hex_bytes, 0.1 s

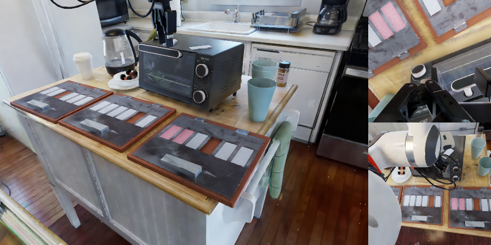R -63 161 742, 3 100 1, -46 0 89, 54. Camera 410, -2 52 85, 100 3 0

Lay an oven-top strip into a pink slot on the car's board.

74A81D7ED800803867652
